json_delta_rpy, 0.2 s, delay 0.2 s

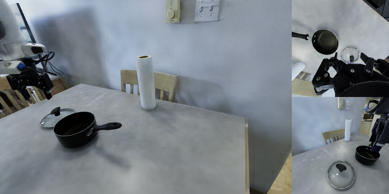R 494 175 193, 4 7 -100, -44 90 5, 88. Camera 283 -466 435, 75 47 -47, 50 -86 -8

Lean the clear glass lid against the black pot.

{"arm": {"position": {"x": 13.0, "y": 19.9, "z": -9.8}, "rotation": {"roll": -0.7, "pitch": 0.4, "yaw": 0.6}}}
